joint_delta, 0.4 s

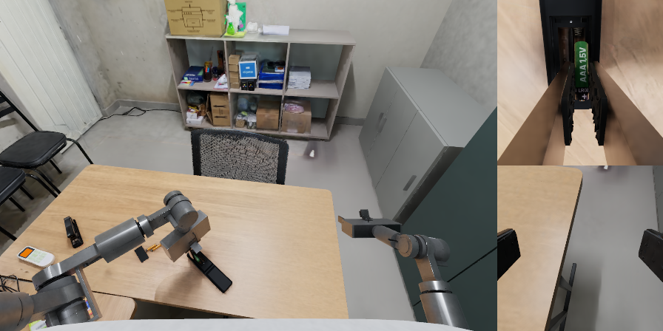R joints 110 -77 -87 -79 18 52 -9, 607 -415 108, 74 2 -68, 2 -100 -1, 94. L joints -117 -89 145 -74 -24 89 79, 491 204 48, -3 -4 -100, -76 65 0, 9. Torso joints 371. Base. Camera 61 1 901, 74 0 -68, 0 -100 0

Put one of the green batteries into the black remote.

L508488485507519500511493 B500500500
